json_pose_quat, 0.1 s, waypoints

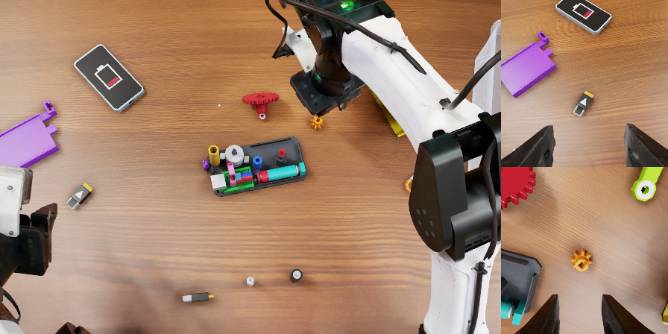R 396 -96 86, 5 1 -100, 50 -87 1, 27. L 200 307 185, 70 -10 -70, -14 -99 1, 44. Camera 19 35 906, 31 -2 -95, -1 -100 1
{"right": {"position": [0.396, -0.096, 0.086], "rotation": [0.000, -0.965, -0.260, -0.026], "gripper": 0.027}, "left": {"position": [0.200, 0.307, 0.185], "rotation": [0.029, 0.921, -0.062, 0.384], "gripper": 0.044}}

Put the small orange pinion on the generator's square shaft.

{"right": {"position": [0.394, -0.099, 0.066], "rotation": [-0.003, -0.967, -0.254, 0.001]}, "left": {"position": [0.200, 0.306, 0.185], "rotation": [0.029, 0.924, -0.058, 0.378], "gripper": 0.043}}
